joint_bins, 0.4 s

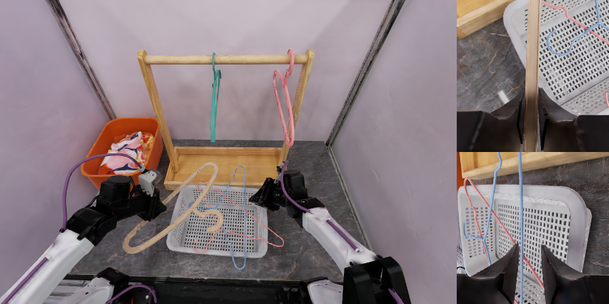R joints 13 72 44 -13 -22 37, 301 -140 140, 59 55 -60, 2 -75 -66, 26. L joints -18 49 46 -35 14 3, 236 187 192, 64 -47 -61, -51 -85 12, 13. Camera -116 -66 849, 68 4 -73, 4 -100 -2

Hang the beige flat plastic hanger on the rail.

125 127 130 125 126 127 79 128 128 128 128 128 128 0
